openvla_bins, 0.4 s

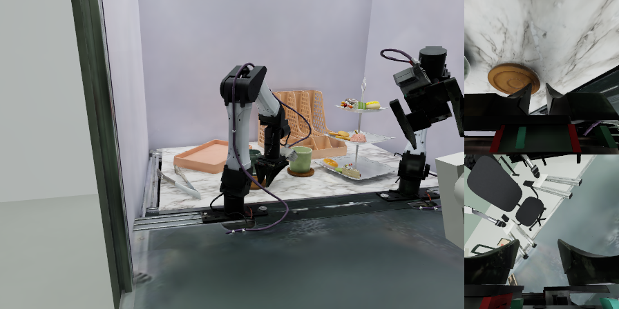R 450 -41 720, -39 58 -71, -73 28 63, 88. L 120 101 1184, 2 95 32, 68 22 -70, 31. Camera 478, 0 -95 -30

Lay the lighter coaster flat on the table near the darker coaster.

128 128 128 128 128 128 255 128 125 127 130 129 127 0
